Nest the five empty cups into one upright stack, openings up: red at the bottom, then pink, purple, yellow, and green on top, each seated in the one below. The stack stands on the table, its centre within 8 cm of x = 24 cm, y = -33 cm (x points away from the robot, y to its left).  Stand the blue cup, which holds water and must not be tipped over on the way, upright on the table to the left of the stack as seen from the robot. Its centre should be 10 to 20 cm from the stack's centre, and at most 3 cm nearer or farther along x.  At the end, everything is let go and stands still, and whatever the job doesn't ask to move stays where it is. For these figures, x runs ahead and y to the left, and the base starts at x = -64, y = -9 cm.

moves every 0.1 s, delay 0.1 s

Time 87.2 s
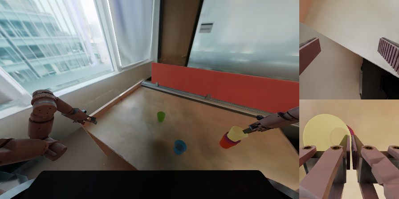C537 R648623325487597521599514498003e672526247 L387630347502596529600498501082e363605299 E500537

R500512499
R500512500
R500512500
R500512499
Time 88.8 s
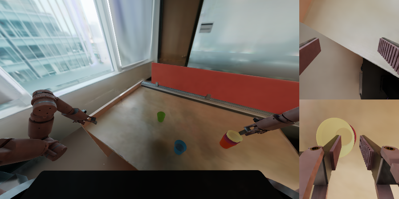C537 R646624326487597520599514497029e673526249 L387630347502596529600498501082e363605299 E500537

R466469518
R463470520
R463471520
R463471520
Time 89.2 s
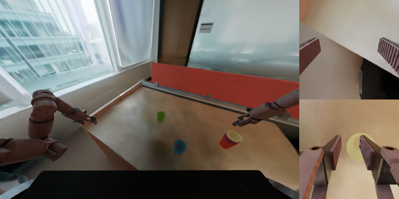C537 R630609334487597520599514496029e673530263 L387630347502596529600498501082e363605299 E500537

R462470521
R462471520
R461470520
R461470521
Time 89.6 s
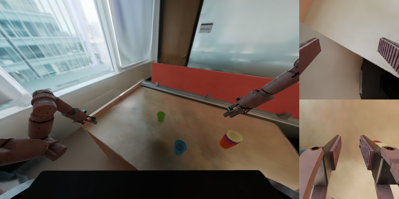C537 R616598341487597520599513497029e670534281 L387630347502596529600498501082e363605299 E500537

R461470521
R464472518
R466474516
R481486510
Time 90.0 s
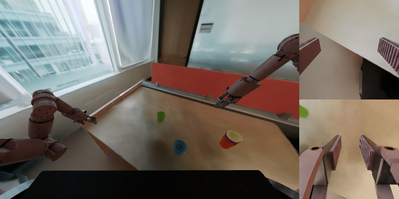C537 R600585350487597520599513497029e658537301 L387630347502596529600498501082e363605299 E500537

R494496503
hold
hold
hold
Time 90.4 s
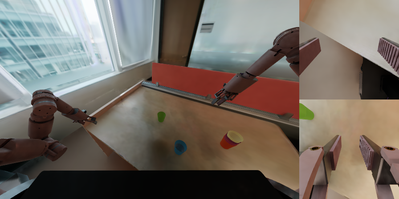C537 R598584351487597521599514498029e654537306 L387630347502596529600498501082e363605299 E500537

R496502503e498501502
R486506512500500502500e492504509
R473512523499500504500e483508518
R461519532499501505500e474511525
R450527537499501505500e465515529
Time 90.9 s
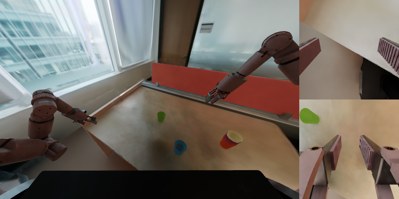C537 R590586359483596521598518497029e649539310 L387630347502596529600498501082e363605299 E500537

R444536538498501503500e457518531
R440544536498501502500e450520530
R438550532e447522526
R440555525499499499500e444523521
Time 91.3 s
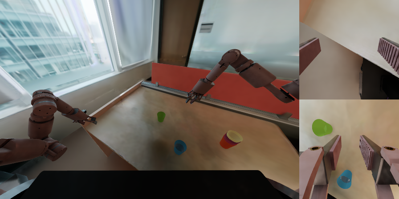C537 R566602375478595520597523494029e631546322 L387630347502596529600498501082e363605299 E500537

R443556518499499497500e443523516
R449555511500498496500e445522510
R455550505501498496500e452519505
R464542501501498496500e459515501
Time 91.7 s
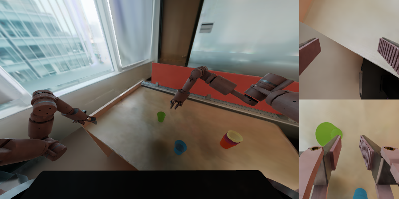C537 R543626383482596520598519496029e609555328 L387630347502596529600498501082e363605299 E500537

R474531499501498496500e469512499
R485518498501498497500e481507499
R494506498e494502499
hold
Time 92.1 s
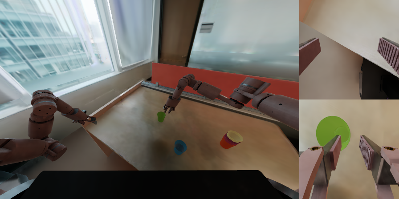C537 R534637383486597521599514498029e598560328 L387630347502596529600498501082e363605299 E500537

hold
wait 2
R500504501500500500494
R499509502500500501494
R499510502500500501495
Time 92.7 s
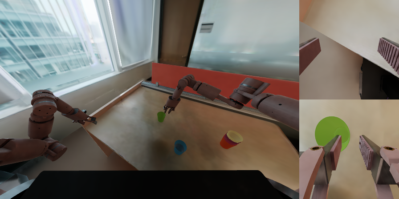C537 R534639384486597521599515498025e598561328 L387630347502596529600498501082e363605299 E500537

R500511502
R499511502
R499511502
R499510502
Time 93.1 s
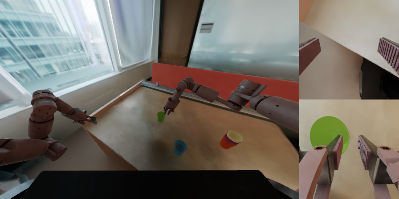C537 R534643385486597521599515498024e597563327 L387630347502596529600498501082e363605299 E500537

R499510502
R498510502499501500493
R498510502499501500493
R499506500500500500479
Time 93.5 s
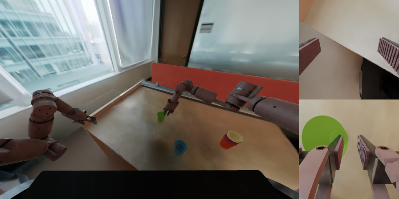C537 R534647386486597521599514498020e595564327 L387630347502596529600498501082e363605299 E500537

R500501500500500500482
R501500500500500500492
hold
hold
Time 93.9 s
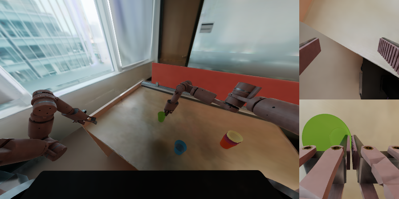C537 R533648385486597521599515498003e595564327 L387630347502596529600498501082e363605299 E500537

hold
R500490500
R500479500
R509468496
R518462491
R530464487
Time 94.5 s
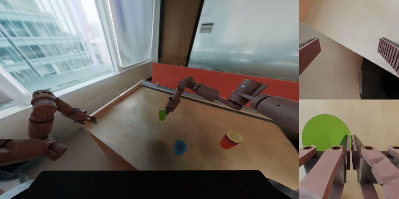C537 R537636383486597520599515498003e602560327 L387630347502596529600498501082e363605299 E500537

R537467483
R540469483
R540468482
R540468482
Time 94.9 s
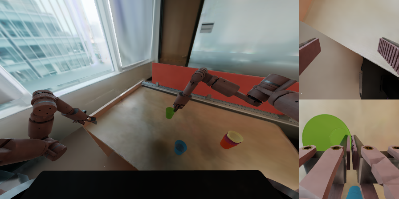C537 R553623375486597520599515498003e619553326 L387630347502596529600498501082e363605299 E500537

R539469482
R539470482
R540469481
R539469481
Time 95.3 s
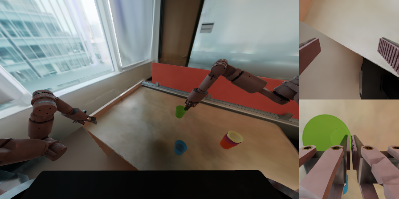C537 R570610366486597520599514498003e635546320 L387630347502596529600498501082e363605299 E500537

R540468481
R540468481
R539468481
R536471483
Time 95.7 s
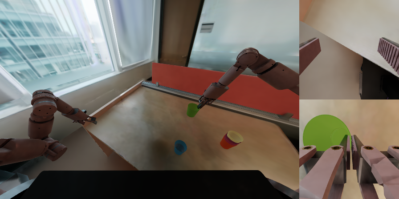C537 R586596357486597520599514498003e648539311 L387630347502596529600498501082e363605299 E500537

R533474485
R519485491
R505496498
hold
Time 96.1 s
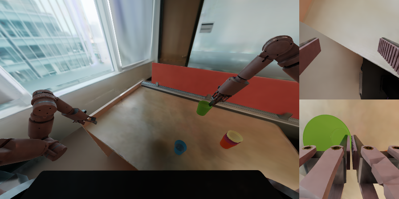C537 R595589353486597521599515497003e655535305 L387630347502596529600498501082e363605299 E500537

hold
hold
R504502499e503500497
R516507498499499500498e511500488
R531514494e521501475
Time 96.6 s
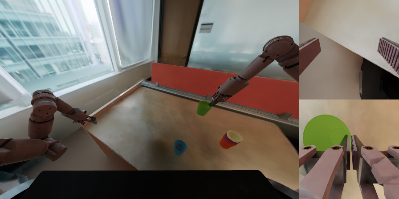C537 R597590353486597521599515499003e658535301 L387630347502596529600498501082e363605299 E500537

R543520489499499500498e528500463
R554525482498499499498e531498451
R560525476e529495442
R559523471499500500498e524493436
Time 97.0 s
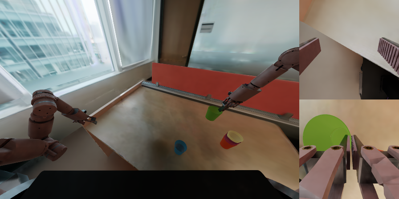C537 R615598348486597519599514501003e667535286 L387630347502596529600498501082e363605299 E500537

R558520466500501501498e518491432
R553516464e510487432
R549515463500503499498e502484439
R539510467501504499498e497486448
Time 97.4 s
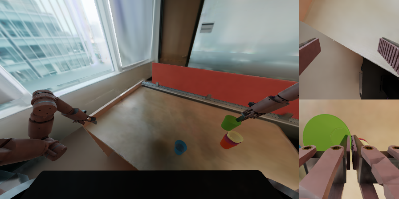C537 R638606334485597520599515501003e674531259 L387630347502596529600498501082e363605299 E500537

R529505474501503499498e495490460
R517503485e496494477
R506501495e498497491
R501500498
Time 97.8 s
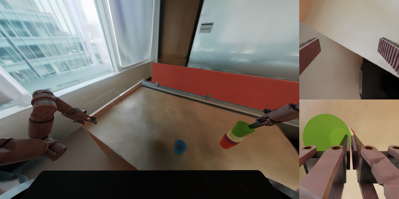C537 R648609325487597521599514498003e673527245 L387630347502596529600498501082e363605299 E500537

hold
hold
hold
R500505500
R501510500
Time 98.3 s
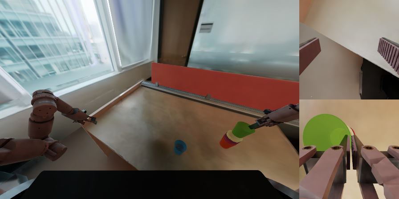C537 R648609325487597521599514498003e672527245 L387630347502596529600498501082e363605299 E500537

R501512500501501500498
R500512500
R500512499
R500512499
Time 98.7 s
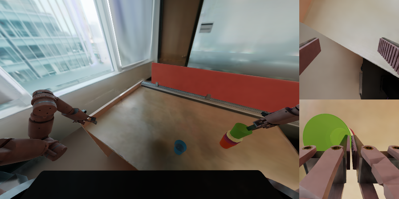C537 R648614326487597522599514498003e672527244 L387630347502596529600498501082e363605299 E500537

R500512499
R500511499
R500511500
R500512500
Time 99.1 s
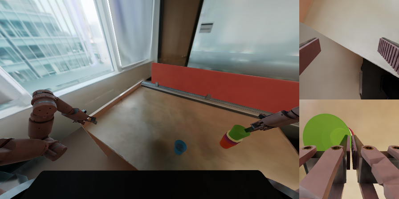C537 R648619326487597522599514498003e672527245 L387630347502596529600498501082e363605299 E500537

R499512499
R499512499
R500512500
R500512500
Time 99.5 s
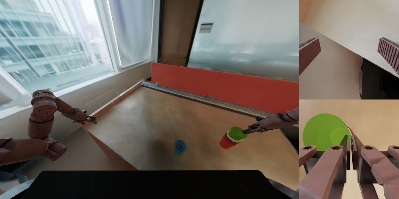C537 R648624326487597522599514498003e673527246 L387630347502596529600498501082e363605299 E500537

R500510499
R500509499
R500505500500500500528
R500501500500500500528
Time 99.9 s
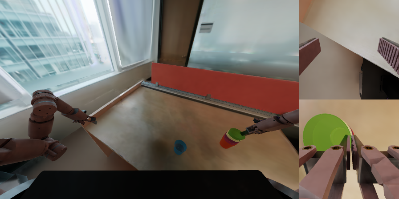C537 R648628325487597522599514498007e673527247 L387630347502596529600498501082e363605299 E500537

R500499500500500500522
R500499500500500500506
R500492499
R500484500
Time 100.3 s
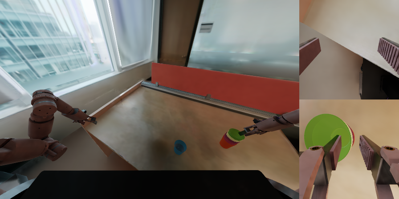C537 R648628325487597522599514498029e673527247 L387630347502596529600498501082e363605299 E500537

R492475500
R484468499
R474468497
R466470496
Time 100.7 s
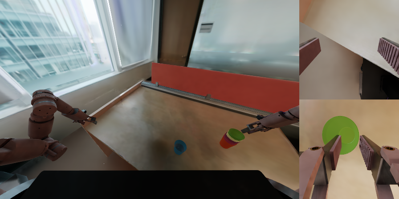C537 R642615324487597521599514497029e673527246 L387630347502596529600498501082e363605299 E500537

R467475497
R469477497
R482487499
R496496501
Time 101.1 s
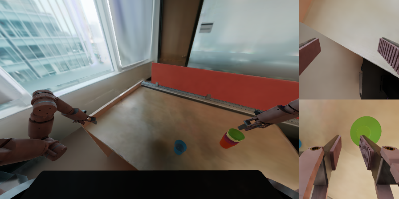C537 R630607322487597522599514497029e673528249 L387630347502596529600498501082e363605299 E500537

hold
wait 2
R498502499e500500503
R495506499498499499500e501502511
R492512498495498497500e501503523
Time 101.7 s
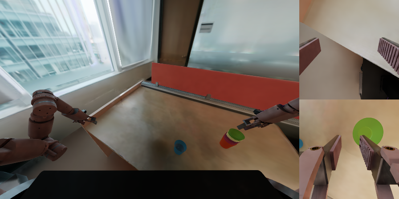C537 R629607322487597521599513498029e673528252 L387630347502596529600498501082e363605299 E500537

R487518498494497495500e501505534
R483522497494497494500e499509541
R479525497494496494500e497513548
R476526498494496494500e492517553
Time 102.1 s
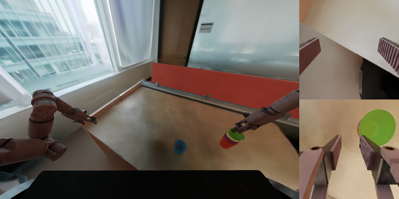C537 R622616322495599512600505501029e672533268 L387630347502596529600498501082e363605299 E500537

R472527499496496493500e487521557
R466526501498496493500e481526560
R462527499499497495500e476532557
R457526499502497498500e471535552
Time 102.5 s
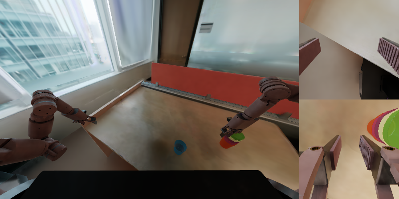C537 R609628321505600508600495504029e665543292 L387630347502596529600498501082e363605299 E500537

R452524498503497500500e466538548
R447521496504498502500e460539544
R444517494505500504500e457539538
R443513492505501506500e455538530
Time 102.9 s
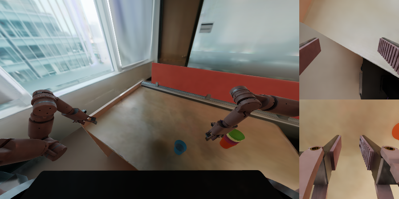C537 R591636321504599513600496505029e652557308 L387630347502596529600498501082e363605299 E500537

R444509490504501508500e456536523
R447505488503502509500e460532516
R454503488502503508500e463527511
R462501489501502507500e469521507
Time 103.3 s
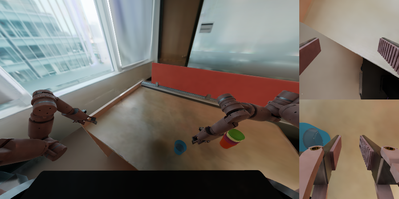C537 R567640316492598520600508500029e634572318 L387630347502596529600498501082e363605299 E500537

R471499491501502506500e478516504
R484499494501501504500e488509502
R494500498e496503500
hold
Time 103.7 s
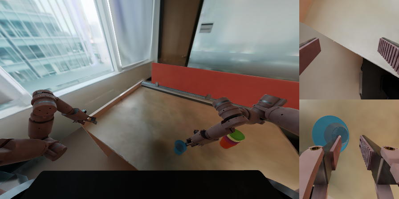C537 R559639314487597521599514499029e626577319 L387630347502596529600498501082e363605299 E500537

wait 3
R499504501500500500495
R498508501500501500494
R498510500500501500495
R498510500
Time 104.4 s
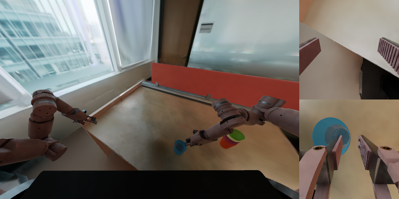C537 R558642315486597522599514497024e626579318 L387630347502596529600498501082e363605299 E500537

R499510501
R499510502
R499510502e502500499
R499510501e502499499
